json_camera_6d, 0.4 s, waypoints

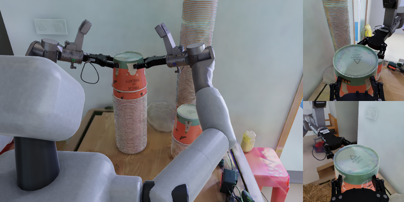R -52 -161 957, -87 4 50, 43 -44 78, 70. L -157 -166 961, 90 10 42, 33 48 -82, 70. Camera 810, 1 -87 -50
{"right": {"position": [-0.052, -0.161, 0.957], "rotation": [-0.250, -0.895, -0.370, 0.433, -0.445, 0.784], "gripper": 0.070}, "left": {"position": [-0.157, -0.166, 0.961], "rotation": [0.280, -0.873, -0.399, 0.327, 0.478, -0.815], "gripper": 0.070}}

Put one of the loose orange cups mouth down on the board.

{"right": {"position": [-0.053, -0.219, 0.919], "rotation": [-0.250, -0.892, -0.376, 0.426, -0.450, 0.785], "gripper": 0.070}, "left": {"position": [-0.153, -0.223, 0.923], "rotation": [0.278, -0.872, -0.402, 0.321, 0.479, -0.817], "gripper": 0.070}}
